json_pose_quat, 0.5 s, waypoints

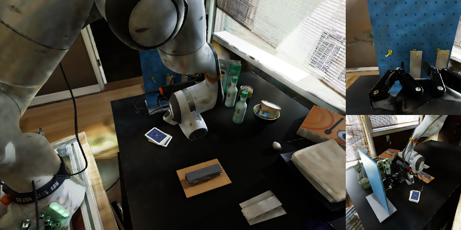R 531 279 152, 23 97 0, 97 -23 0, 55. Camera 160 -400 626, 37 66 -65, 86 -51 -2
{"arm": {"position": [0.531, 0.279, 0.152], "rotation": [0.438, -0.555, -0.439, -0.554], "gripper": 0.055}}

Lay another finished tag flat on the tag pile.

{"arm": {"position": [0.539, 0.283, 0.146], "rotation": [0.439, -0.557, -0.437, -0.553]}}
